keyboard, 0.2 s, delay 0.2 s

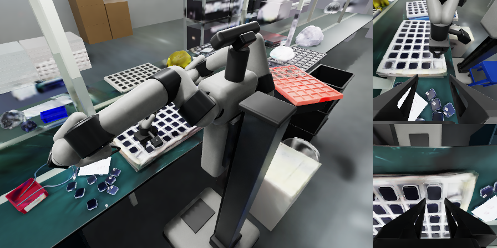R -194 705 672, -1 100 1, -73 0 -68, 41. L -315 606 579, 60 56 57, 69 0 -73, 67. Camera 791, 0 64 77, 100 0 0

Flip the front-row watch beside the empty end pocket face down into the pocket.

R> f1 x1 L> z2
